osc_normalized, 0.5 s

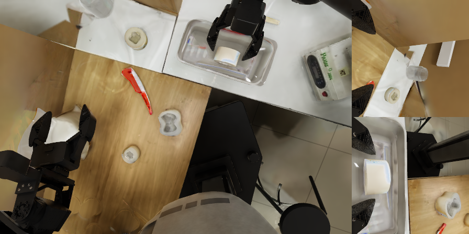R 356 -208 42, -46 38 -80, 64 77 -1, 83. L 367 221 197, 79 -13 -60, -17 -99 -1, 92. Camera 281 -103 700, -6 15 -99, -35 -93 -12

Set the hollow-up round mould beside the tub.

[-0.006, 0.000, 0.002, -0.349, -0.439, 0.013, -0.79, 0.000, 0.000, 0.000, 0.000, 0.000, 0.000, -1.00]
